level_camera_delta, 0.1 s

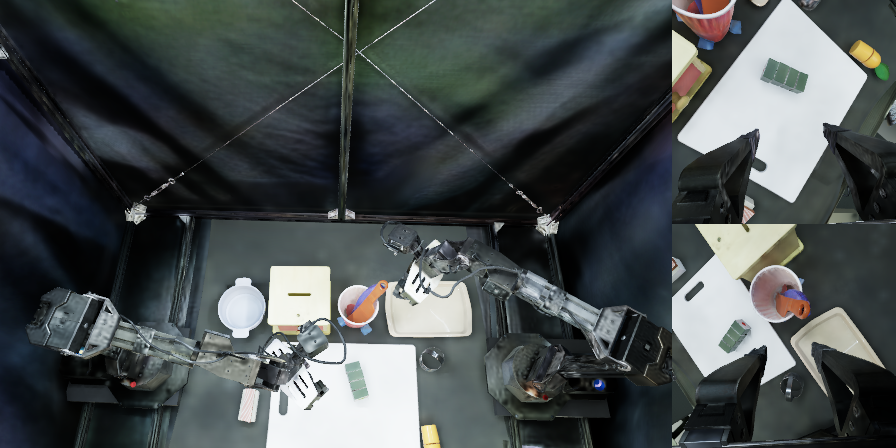R 158 1006 330, -44 90 2, 54 24 81, 40. L -29 1071 145, 52 85 8, 58 -29 -76, 61. Camera 1254, 1 90 43, 100 -1 0

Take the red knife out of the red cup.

R497500519484501487499 L520508490500486512500
